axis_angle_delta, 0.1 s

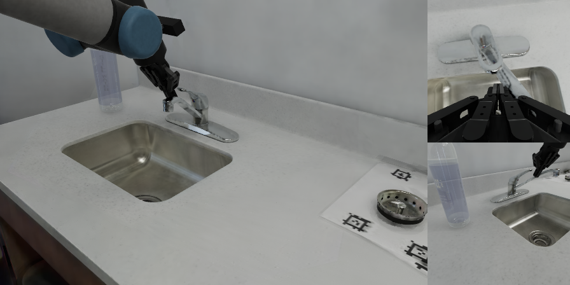R 663 87 134, 43 -7 -90, -17 -98 0, 1. Camera 80 -487 404, 71 55 -44, 61 -79 0

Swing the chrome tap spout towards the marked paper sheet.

position: 0.1 -1.7 -0.3; rotation: 0.16 0.98 0.09 0.4; gripper: 0.0
